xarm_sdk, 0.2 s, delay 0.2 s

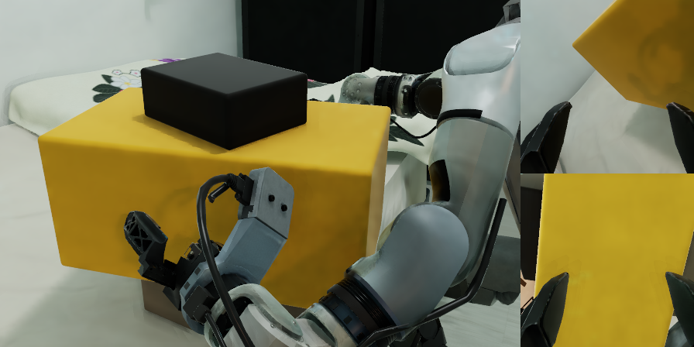R 306 70 633, 0 100 5, 16 5 -99, 78. L 198 387 664, 95 -30 5, -18 -71 -67, 78. Camera -176 682 941, 60 -69 -42, -76 -65 -2
right.set_servo_cartesian([305.7, 69.6, 633.0, -87.1, -8.9, -0.7])
right.set_gripper_position(850)
left.set_servo_cartesian([198.1, 387.2, 663.5, -85.3, -47.4, -110.7])
left.set_gripper_position(850)

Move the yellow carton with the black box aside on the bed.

right.set_servo_cartesian([311.4, 102.9, 659.8, -86.0, -9.9, 0.4])
left.set_servo_cartesian([214.6, 379.1, 690.1, -79.4, -42.9, -118.9])
